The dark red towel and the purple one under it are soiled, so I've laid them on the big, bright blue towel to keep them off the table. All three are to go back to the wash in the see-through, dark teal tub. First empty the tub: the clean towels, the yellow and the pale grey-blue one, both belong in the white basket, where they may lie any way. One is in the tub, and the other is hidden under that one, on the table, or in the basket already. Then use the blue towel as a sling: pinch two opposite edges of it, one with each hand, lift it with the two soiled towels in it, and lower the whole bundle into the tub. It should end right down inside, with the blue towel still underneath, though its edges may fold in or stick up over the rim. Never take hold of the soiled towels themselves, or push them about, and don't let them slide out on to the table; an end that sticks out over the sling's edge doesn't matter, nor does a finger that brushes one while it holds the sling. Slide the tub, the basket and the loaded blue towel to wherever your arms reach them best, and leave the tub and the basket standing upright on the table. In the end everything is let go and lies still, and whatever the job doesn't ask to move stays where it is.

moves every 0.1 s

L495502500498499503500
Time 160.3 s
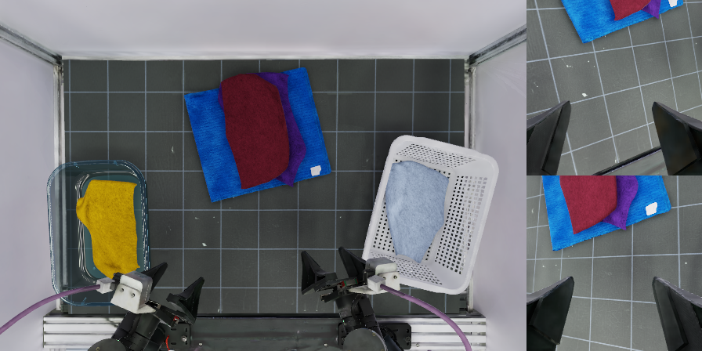C591 R530650210479553582594534502086 L458648200537561570592467480086

L490504500497498506500
L481507500493496511489
L474506501492494516489
L467503503491492519485
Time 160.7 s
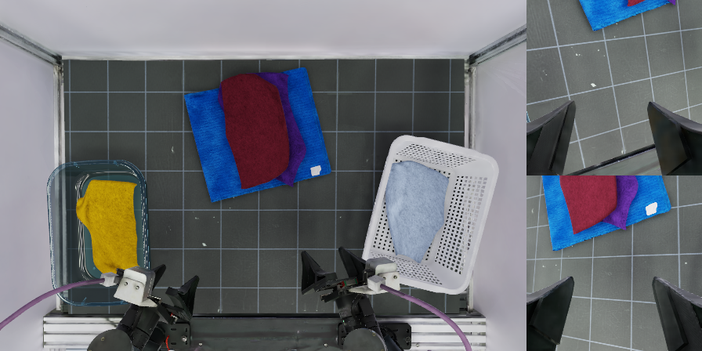C591 R530650210479553582594534502086 L455651199529569566595474485075

L463502503492492521493
L461506502491491523488
L459506500490491523493
L459505500490491523488
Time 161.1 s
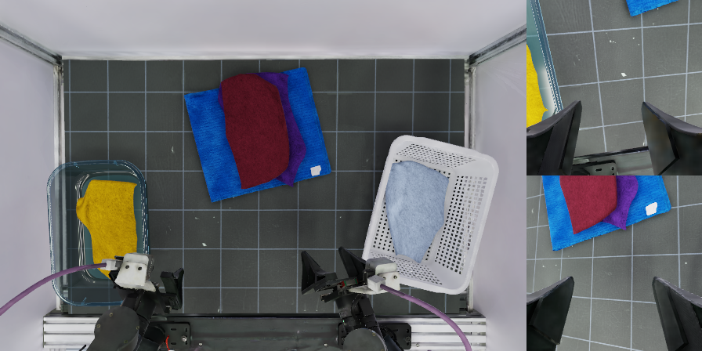C591 R530650210479553582594534502086 L446655200510580559599492494063

L458505501490491524493
L457509501490492524488
L457512502490492524492
L461517504492493520491
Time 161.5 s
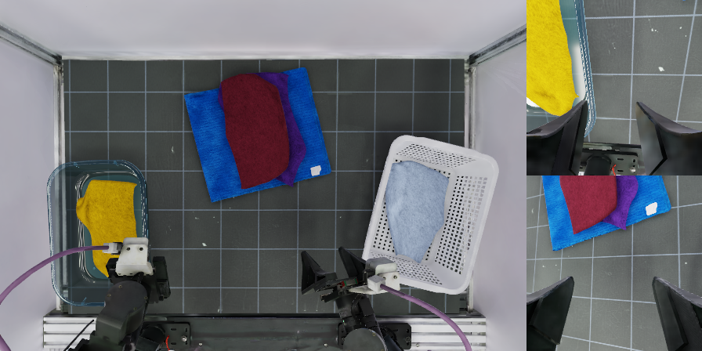C591 R530650210479553582594534502086 L436661201489586549599512501050

L467518507495494516500
L474518507497496513500
L481515506498497509500
L486513508500499507500
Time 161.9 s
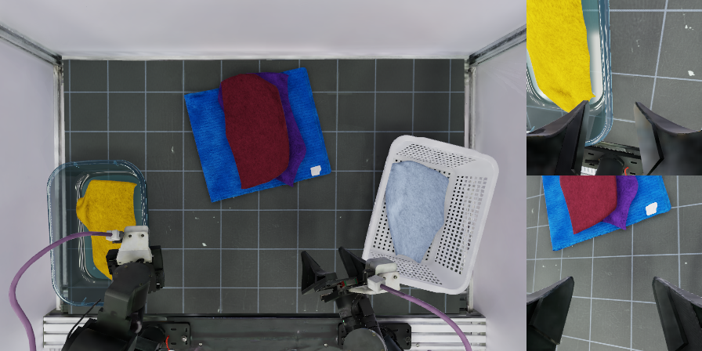C591 R530650210479553582594534502086 L431666201479588544597522503048

L489511509502499504500
L490511509502499504500
L491510508502499503500
L492508508502499503500
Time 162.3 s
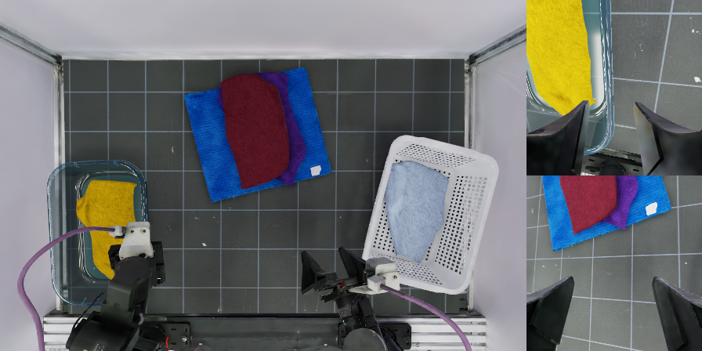C591 R530650210479553582594534502086 L430670202478587544597523503048

L492508508502499503500
L492508507501499503500
L492509507501499503500
L493506506
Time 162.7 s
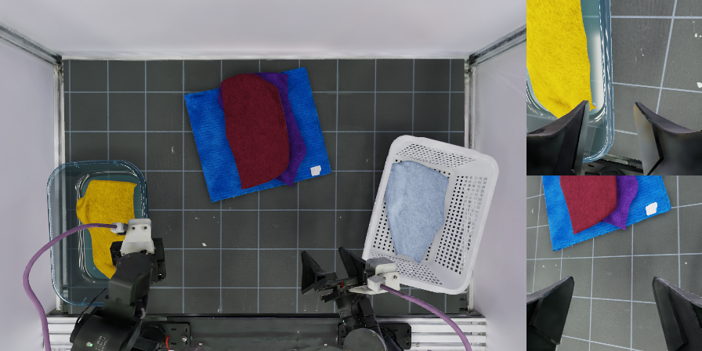C591 R530650210479553582594534502086 L429673204478587544597524503048

L493503505
L494500504
L494500503
L494500502
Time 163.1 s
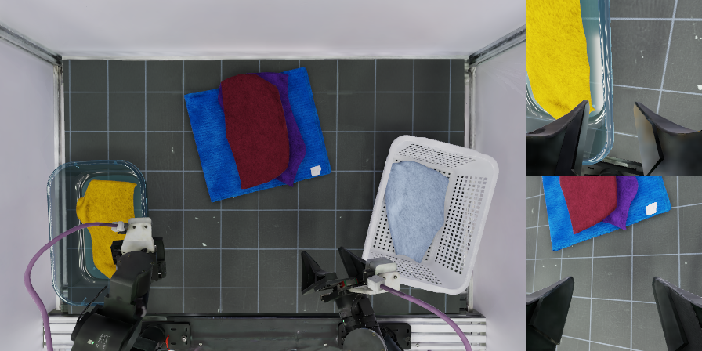C591 R530650210479553582594534502086 L429673204478587545597524503048

L494500502
L494500502
L495501501
L497501500
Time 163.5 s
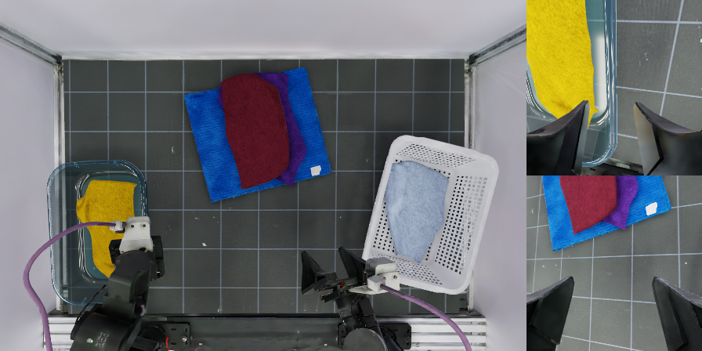C591 R530650210479553582594534502086 L428673205476586545597525504048

hold
hold
hold
hold
L500505502
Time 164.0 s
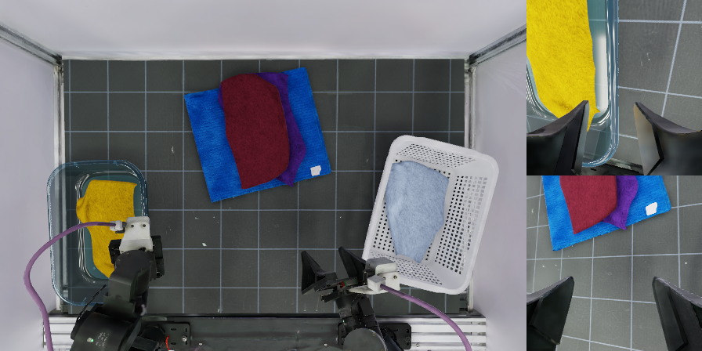C591 R530650210479553582594534502086 L427673205475586545596526504048

L498510504
L496519508
L495523510
L498519510
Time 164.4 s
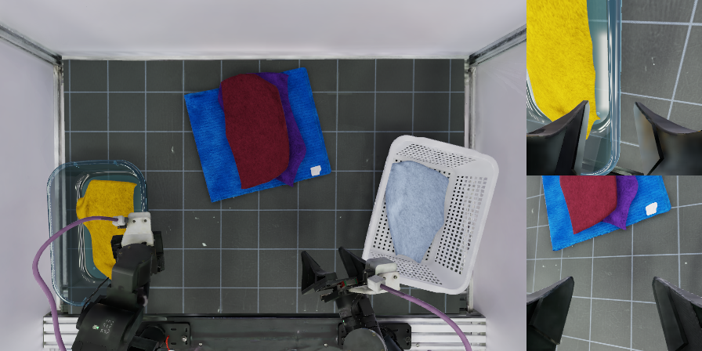C591 R530650210479553582594534502086 L425679206473586543596527504048

L500515511502501498500
L501512512503502498500
L501512511502501497500
L502510508501502497500
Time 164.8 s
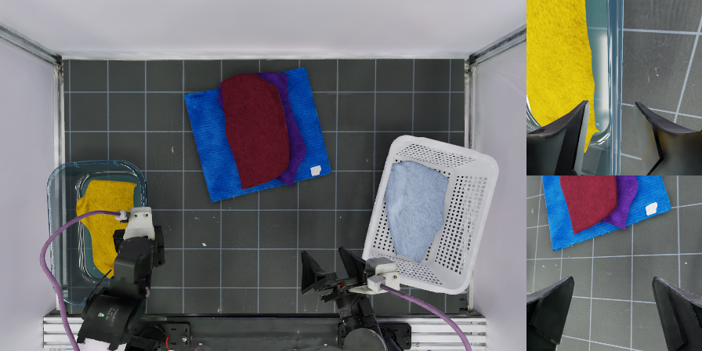C591 R530650210479553582594534502086 L424683208473586544596528505048

L503508507501502497500
L504507506501502497500
L503508505501501497500
L503510505500501497500
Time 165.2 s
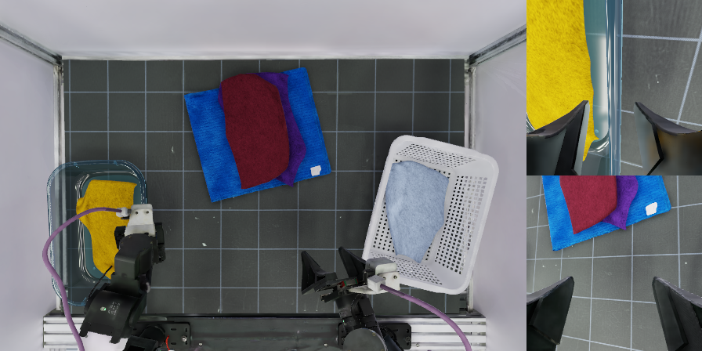C591 R530650210479553582594534502086 L423685209473585544596528505048

L503510505500501497500
L504507504500502497500
L505504503501502497500
L505502502501502497476
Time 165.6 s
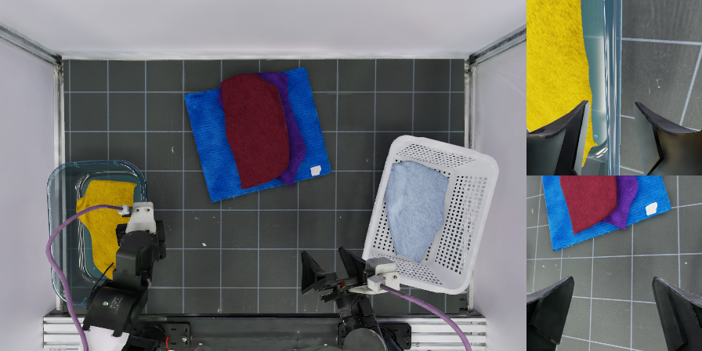C591 R530650210479553582594534502086 L423687210473585544596528505044

L505501502500501497476
L505500501500501497482
L505500501
L504500501
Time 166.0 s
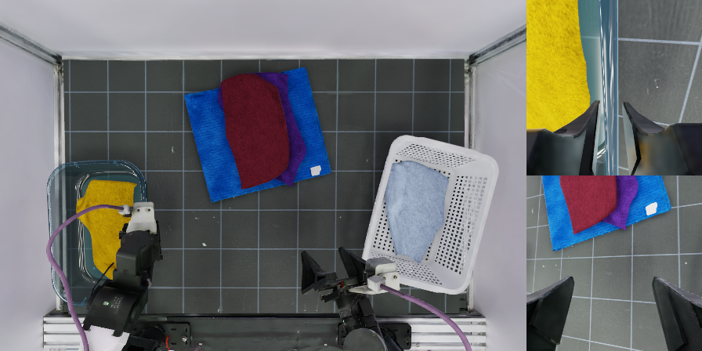C591 R530650210479553582594534502086 L424688210474586544596527504024

L503499501
L502499501
L501499501501500500476
L500498501501500500476
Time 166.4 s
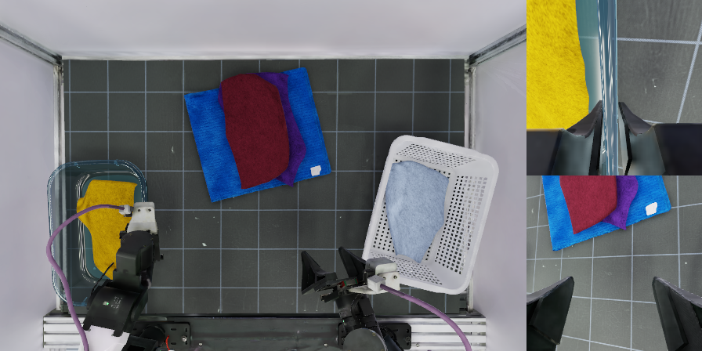C591 R530650210479553582594534502086 L424688210475586544596526504012

L500499501501500500485
L501499501500500499490
L501499501500500499490
L501499501500500499490
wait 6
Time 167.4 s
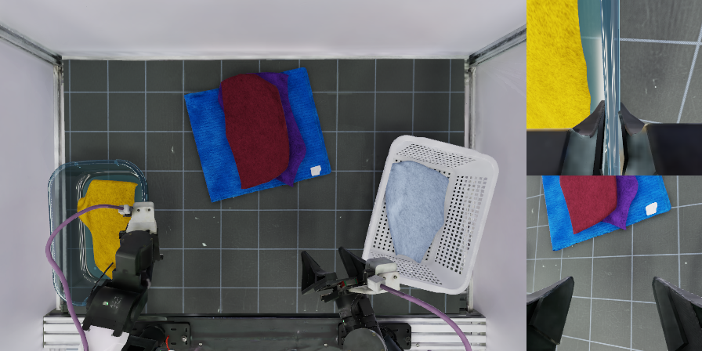C591 R530650210479553582594534502086 L424688210475586544597526504010

hold
hold
L507498502500498501490
L514498504500495501490
L527498506500490500490
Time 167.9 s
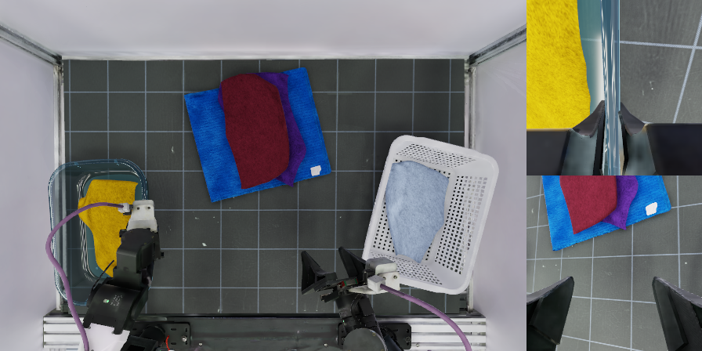C591 R530650210479553582594534502086 L426688211475587544597525506010

L537499506501486501490
L542499504501482502490
L541498502501479502490
L537498500501476503490
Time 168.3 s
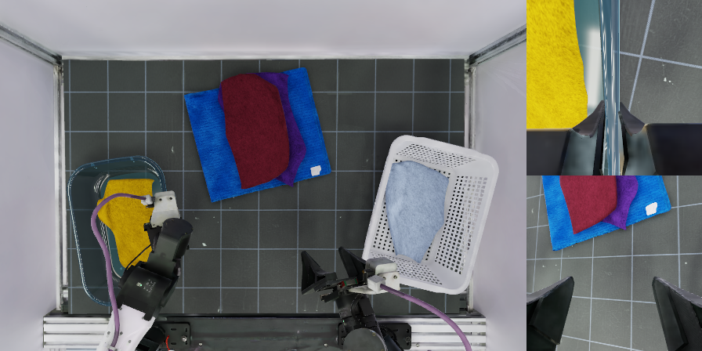C591 R530650210479553582594534502086 L441688215473588540596522517010

L534498497501475504490
L533498493501474505490
L533498490501474506490
L532498488500474507490
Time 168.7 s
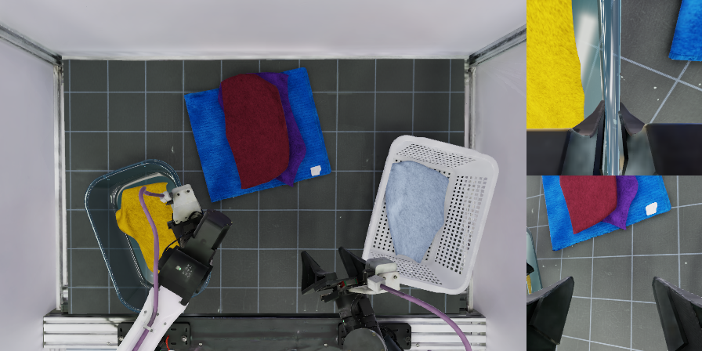C591 R530650210479553582594534502086 L456688216467588533591520536010

L531497486500474508490
L516497486500480508490
L500497485500487508490
L487498484499493509490
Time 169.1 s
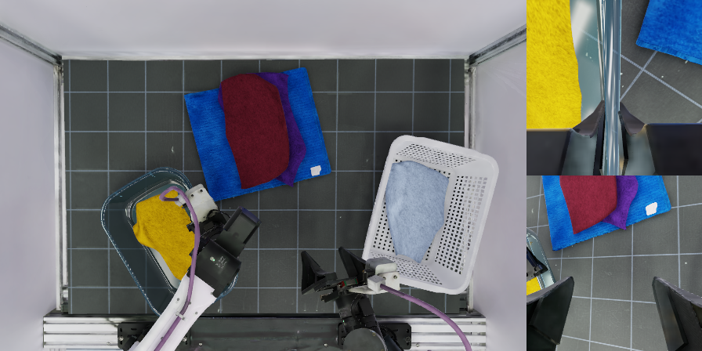C591 R530650210479553582594534502086 L466688216463589528584519551010

L485498487498496509490
L485498488498498509524
L485497489498499509524
L486498491498500509522
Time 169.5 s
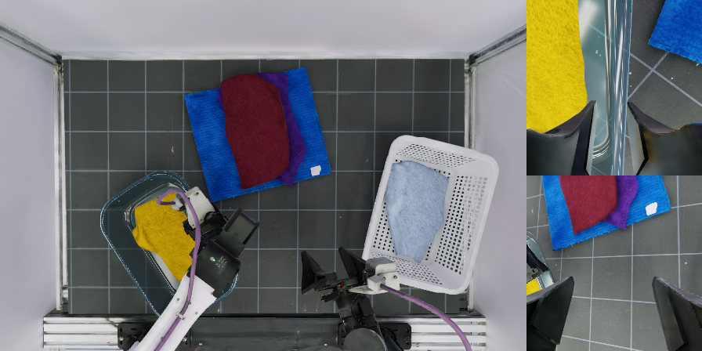C591 R530650210479553582594534502086 L464687214459587526581523554032

L491499494499501506500
L496500497500501503500
L498501497
L499501497
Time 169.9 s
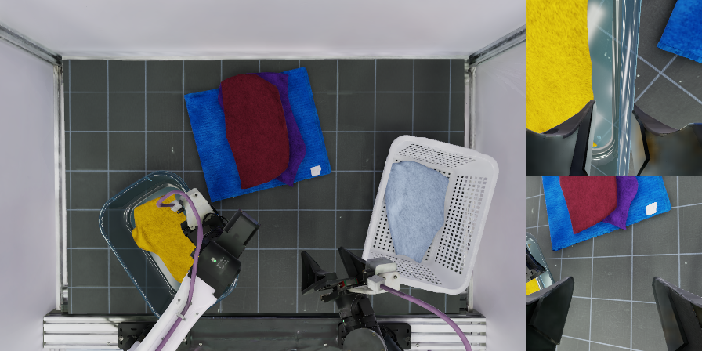C591 R530650210479553582594534502086 L462687214455586526580525554033

L499501497
L500501498
L503493497
L506486497
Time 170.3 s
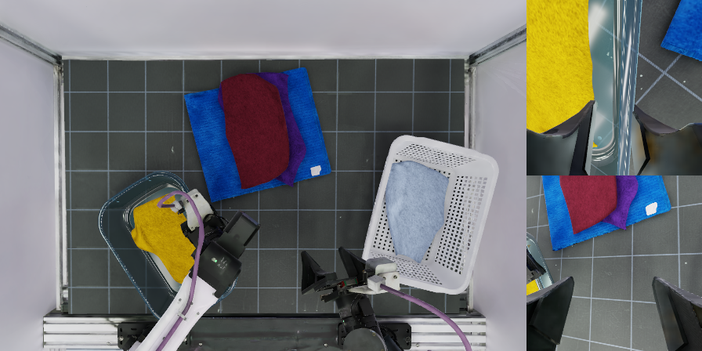C591 R530650210479553582594534502086 L462687213454585525580527554033

L511471494
L516457494
L512445497503501497500
L503441498503502496500
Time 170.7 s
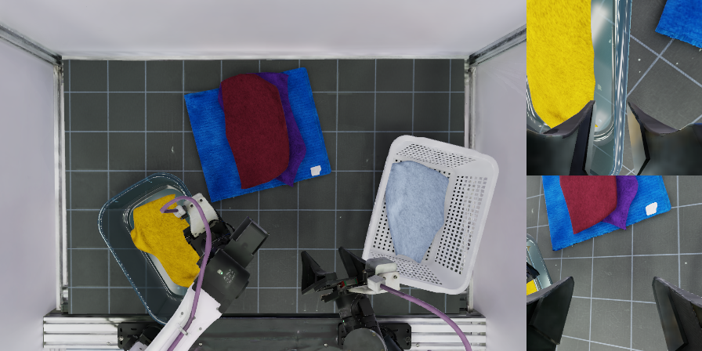C591 R530650210479553582594534502086 L465678211454585526581527552033

L483453502504504496500
L468463508505506495500
L459473514505508495500
L466485516505507496500
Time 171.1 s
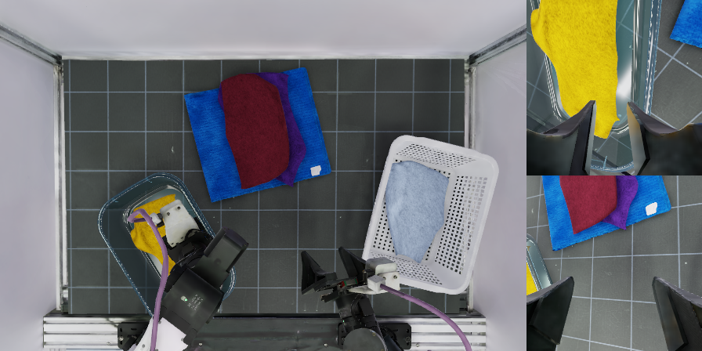C591 R530650210479553582594534502086 L455667210457586529583524550033

L471490521506508496500
L473493523507510495500
L467491526508511494500
L473489525508509493500
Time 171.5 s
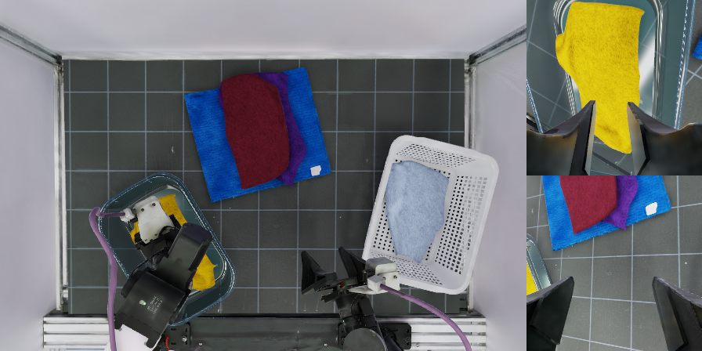C591 R530650210479553582594534502086 L443666213459585532586524546033

L476487527509510492505
L478488528509512491505
L472490528509513491500
L477490526509511492500
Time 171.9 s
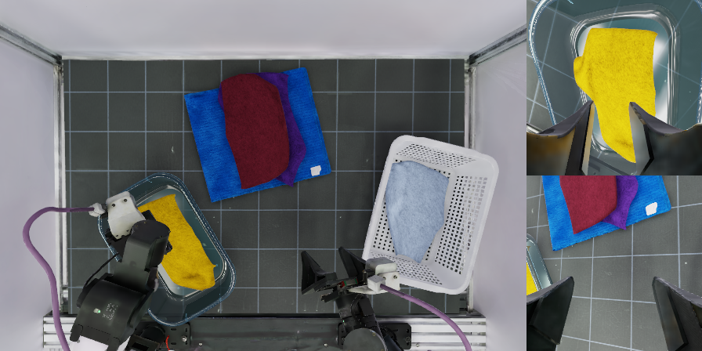C591 R530650210479553582594534502086 L432664216464586537589520542037

L478487528510512492500
L478487530511514492500
L472487532511515491500
L476488528511512492500
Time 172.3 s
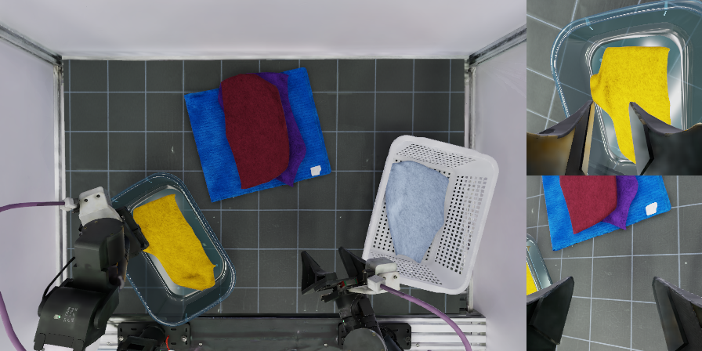C591 R530650210479553582594534502086 L421663219469586541592515537037

L477485530512513493500
L477484531513515493500
L472483533513515493500
L474482531513512494500
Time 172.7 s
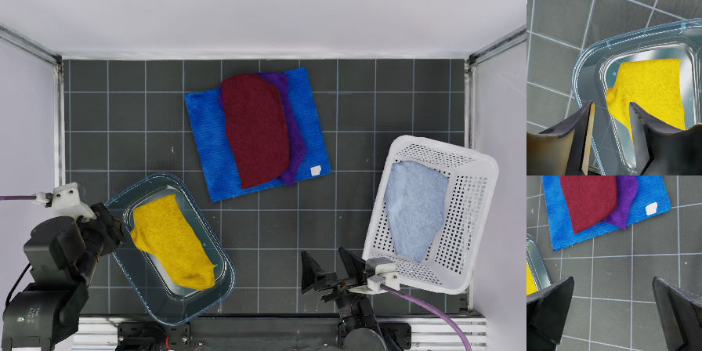C591 R530650210479553582594534502086 L411662222476586544594510532037

L479481531513513495505
L485480533514513495505
L485479534514512495500
L483479534515510496500
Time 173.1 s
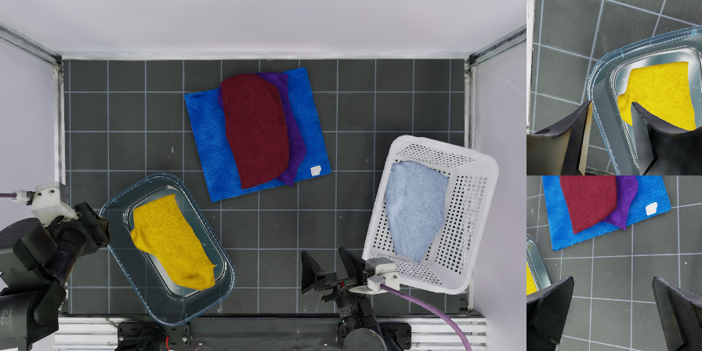C591 R530650210479553582594534502086 L405661224482586547596506526041

L487480533514509497500
L490481532513509497500
L491481531513508498500
L490481531513507498500
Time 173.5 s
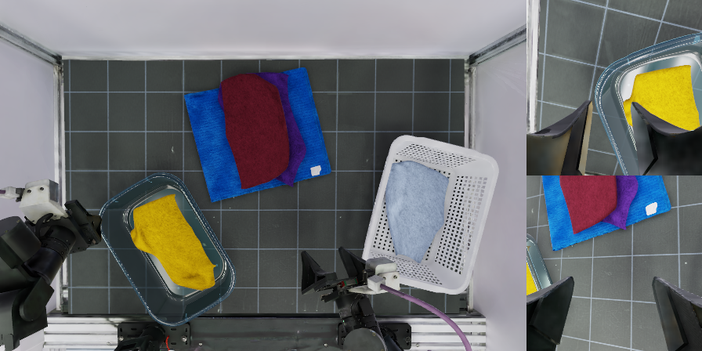C591 R530650210479553582594534502086 L402660225485586549597504523041

L490481529513506498500
L489481530513506498500
L491481529513506499500
L493481528513506499500
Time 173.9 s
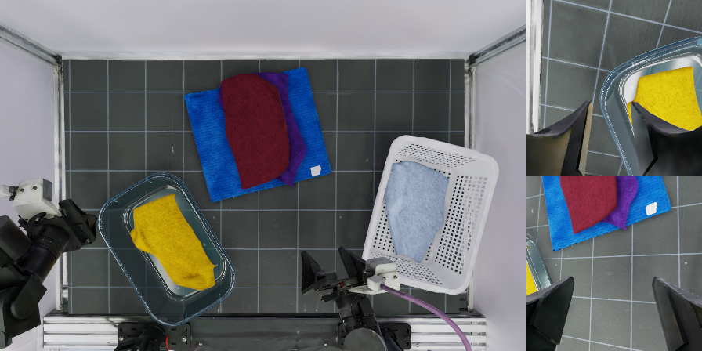C591 R530650210479553582594534502086 L400660226487586550598503521041

L496482527513505499500
L497482527512505499500
L496482527512504499500
L496482526512504499500
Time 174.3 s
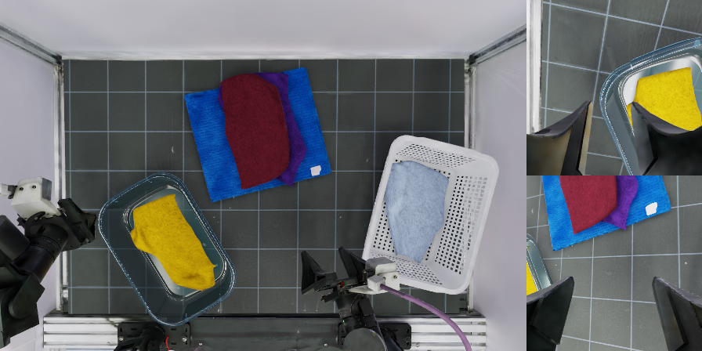C591 R530650210479553582594534502086 L399659228488585552598502519041

L496484524511503500500
L498488518509502500500
L499493512506501500500
L500497506503501500500
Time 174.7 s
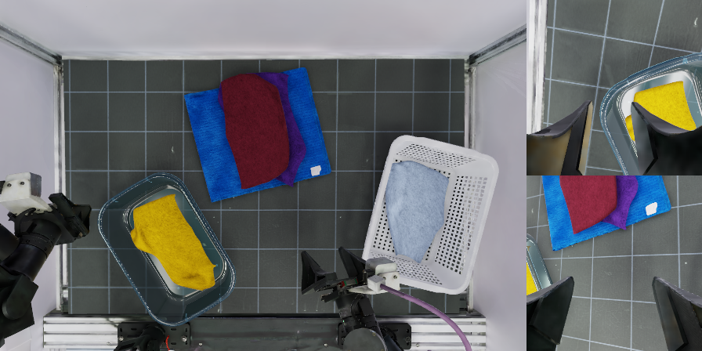C591 R530650210479553582594534502086 L399656233490580559599500517041

L499499502
hold
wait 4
R489501500501498498500
R477503501502497497500
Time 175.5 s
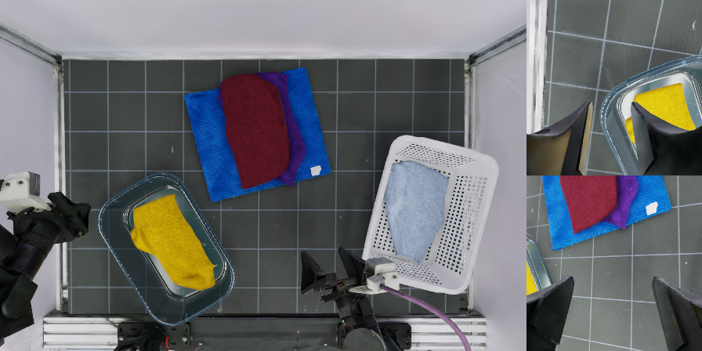C591 R529651210479554582594533503086 L399656233490580560599499517041

R463504502503495495490
R455501505505494494490
R453492509507495496493
R466483512509498499500
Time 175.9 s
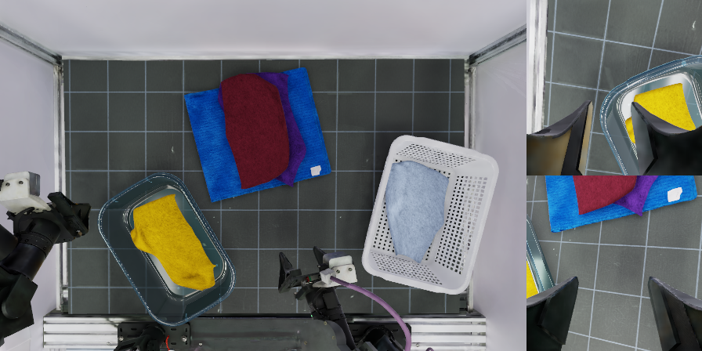C591 R516657208476558578596525511077 L399656233490580560599499517041

R466481512510498499493
R464483511510498498493
R454486511509496497495
R463488509508497498500
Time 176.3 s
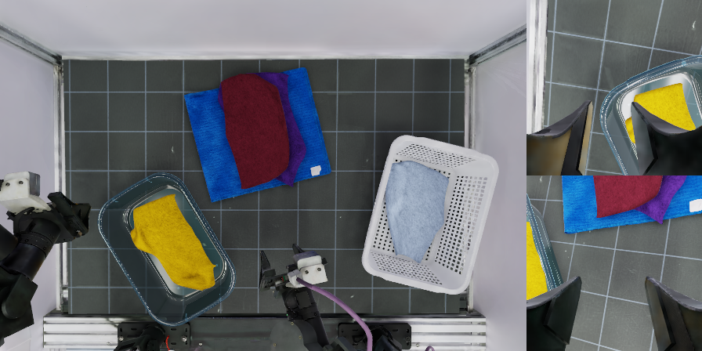C591 R505658209474556579596520517070 L399656233490580560599499517041

R465488510508497498493
R463486510509497497493
R453485510509495497495
R462487508508496498500
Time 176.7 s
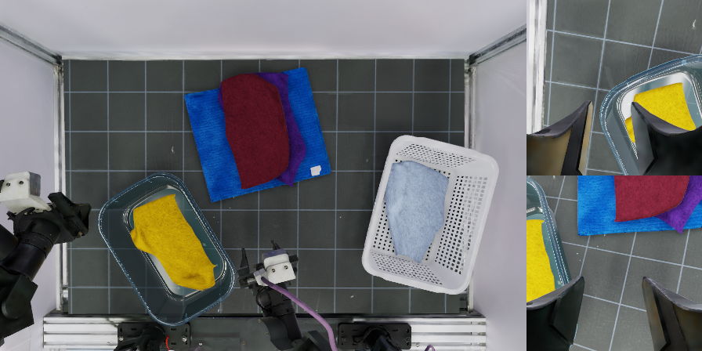C591 R494659210473555579596515523064 L399656233490580559599499517041

R464490507507496497493
R463489508508496497493
R453488509508495496495
R463491506507496497500
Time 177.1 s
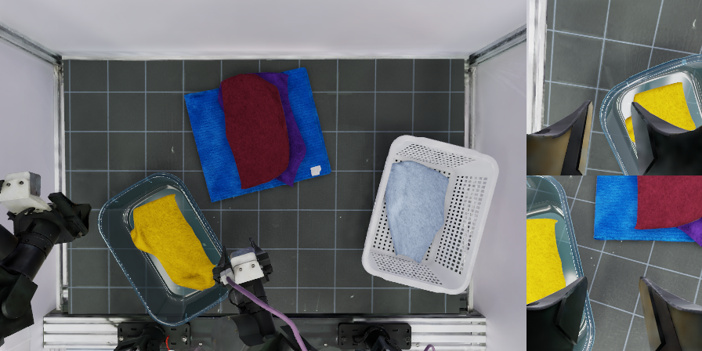C591 R482660211470554579595509529058 L399656233491580559599499517041

R464492505507496496493
R464491506507496496493
R454489507508495496495
R465493504506496496500
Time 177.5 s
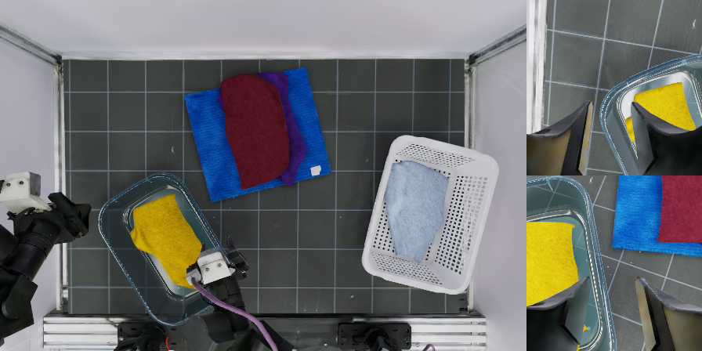C591 R470660212468552579593505535051 L399656233491580559599499517041

R467497503505496494493
R466496504506496494493
R457494506507495494495
R468497502505496494500
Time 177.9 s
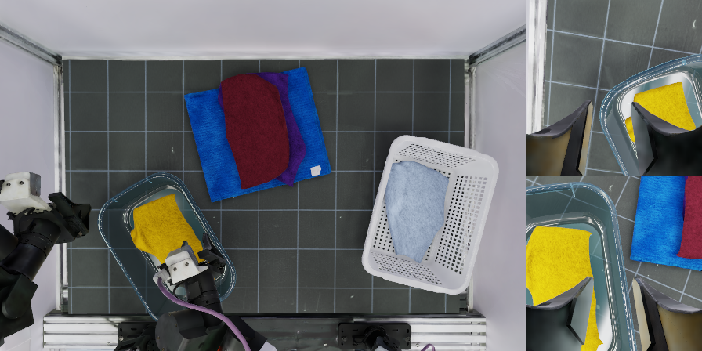C591 R458661213465550579591500540045 L399656233491580559599499517041

R469502500504495492494
R469503501504495491494
R462502504504495492495
R467518503501495490500
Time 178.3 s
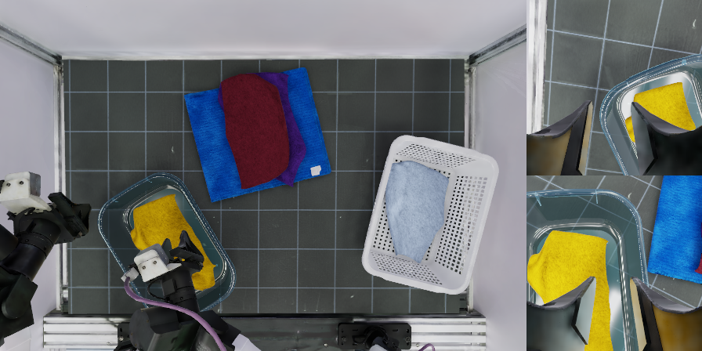C591 R447663215463550578589494546039 L399656233491580559599499517041

R476531501497496488500
R488531501496497488500
R497532501493498490500
R503528500492499492500
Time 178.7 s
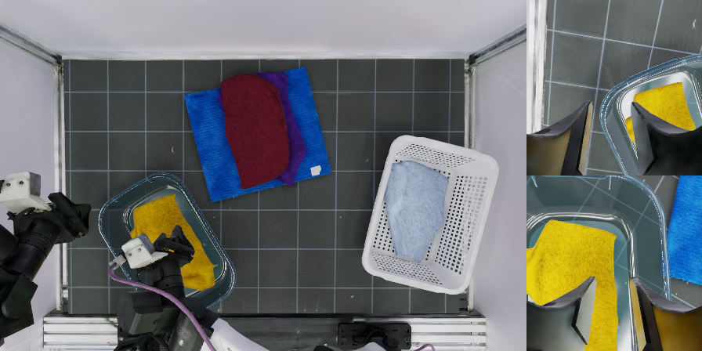C591 R442674215467558575587487548039 L399656233491580559599499517041

R505524501492500494500
R503515501494500497500
R504515503495501498500
R504512505495502499500
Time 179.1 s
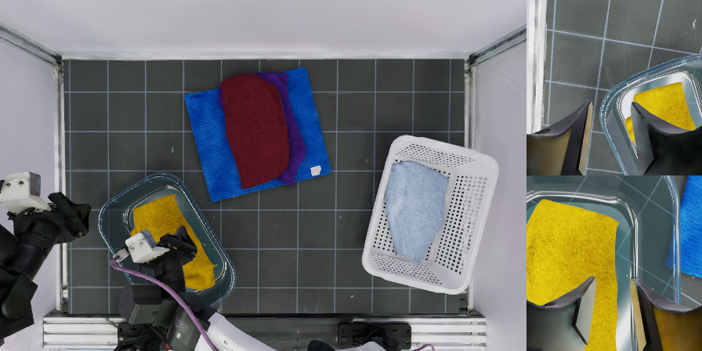C591 R443680214469563571585485551039 L399656233490580559599499517041

R504513506495502499500
R503513505495502499500
R503512505496502499500
R502508504496502500500
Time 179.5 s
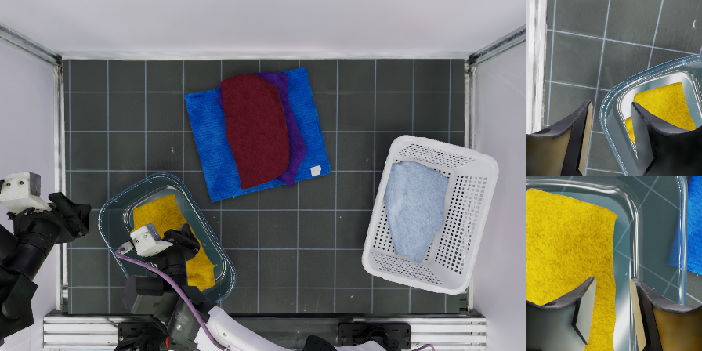C591 R444685214471567569585484551039 L399656233490580559599499517041

R501506504497502501500
R501506505497502501500
R501504505497503501500
R501503505498503501500
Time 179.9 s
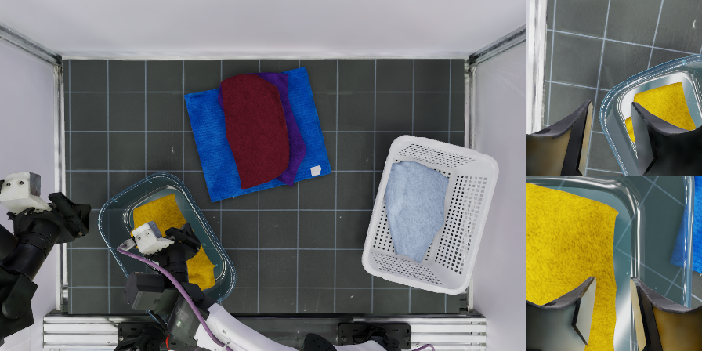C591 R444687214472568567585485551039 L399656233490580559599499517041

R501501505498502501500
R501499504
R501498504
R501498505
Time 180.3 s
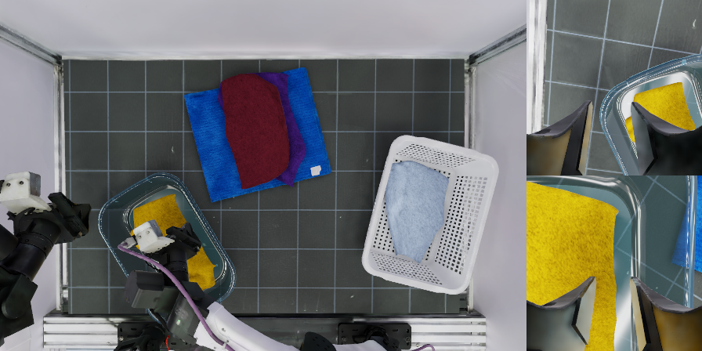C591 R444687215472569567585485551039 L399656233490580559599499517041

R500498504
R500498503
hold
hold
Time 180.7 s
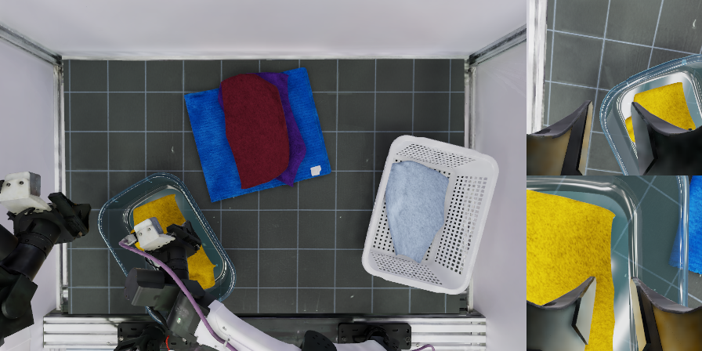C591 R445686216473569567586486549039 L399656233490580559599499517041

R499502499
hold
hold
hold
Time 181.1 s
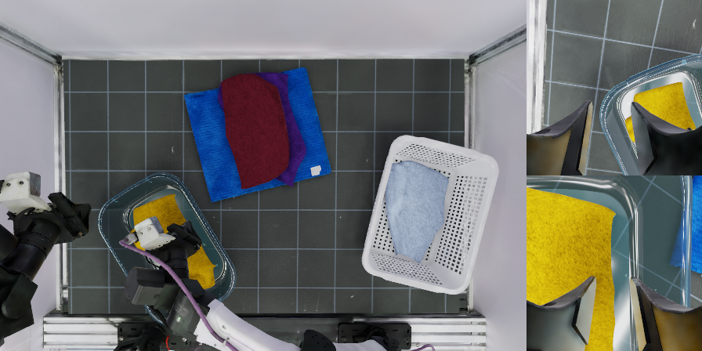C591 R445687216473569567586486549039 L399656233490580559599499517041

R499498499
R499497499
R499498500
R500503500
R501510500
R501519500
R502528501
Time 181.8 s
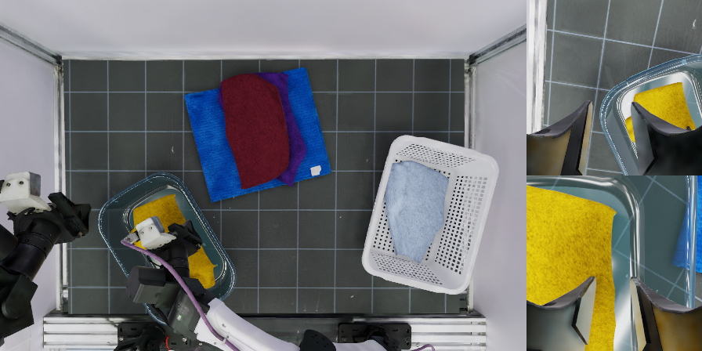C591 R445690216473570566586486550039 L399656233490580559599499517041

R501528501
R499525502
R500525502
R503530500
